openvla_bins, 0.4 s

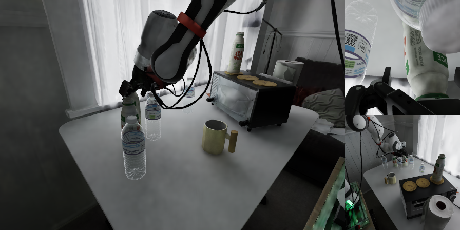R -161 -67 696, -40 63 67, -64 33 -69, 88. Camera 399, 3 -90 -44

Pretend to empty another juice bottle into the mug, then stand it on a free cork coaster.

128 128 128 129 127 128 139
